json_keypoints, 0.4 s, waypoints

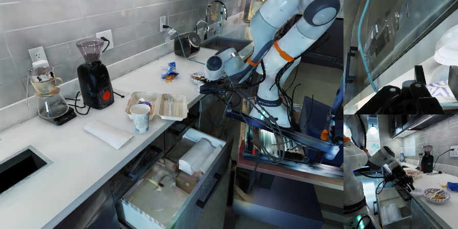R 316 -82 50, 9 -75 -65, 99 11 1, 26. Camera 173 1139 630, 26 -79 -56, -95 -31 0
{"arm": {"points": [304.8, 7.6, 128.2, 293.0, -85.0, 49.3, 339.2, -79.7, 49.9]}}

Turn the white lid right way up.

{"arm": {"points": [309.9, 7.0, 103.3, 297.9, -87.3, 26.5, 343.6, -82.1, 26.8]}}
